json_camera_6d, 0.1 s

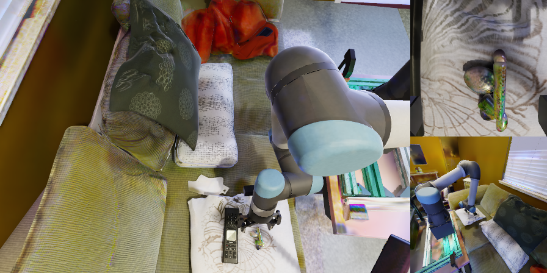R 179 323 922, 1 70 72, 100 -7 5, 85. Camera 1154, 0 -45 -89
{"arm": {"position": [0.179, 0.323, 0.922], "rotation": [-0.081, -0.715, 0.695, 0.997, -0.066, 0.049], "gripper": 0.085}}

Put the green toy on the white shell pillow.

{"arm": {"position": [0.154, 0.228, 0.863], "rotation": [0.072, -0.683, 0.727, 0.997, 0.062, -0.040], "gripper": 0.085}}
